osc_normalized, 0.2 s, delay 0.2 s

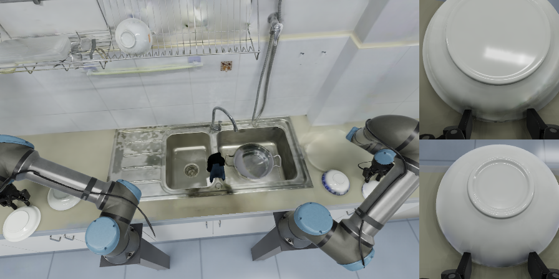R 254 -937 18, -40 -2 -92, -5 100 0, 62. L 265 1005 17, -35 -8 -93, -23 97 0, 61. Camera -175 3 1266, 53 -3 -85, -8 -100 -1

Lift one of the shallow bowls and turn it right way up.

[-0.071, -0.007, 0.015, 0.000, 0.000, 0.000, -0.40, -0.059, -0.010, 0.015, 0.000, 0.000, 0.000, -0.39]
